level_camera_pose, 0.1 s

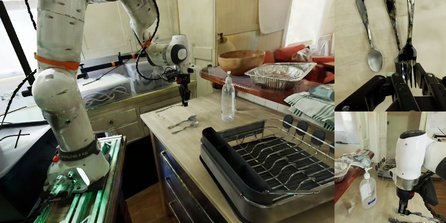R 52 397 909, -2 100 -6, -23 5 97, 26. Camera 509, -5 43 90, 99 11 0
R513599477498600494477505597026

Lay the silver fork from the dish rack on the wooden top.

R513604489497600496468503595000
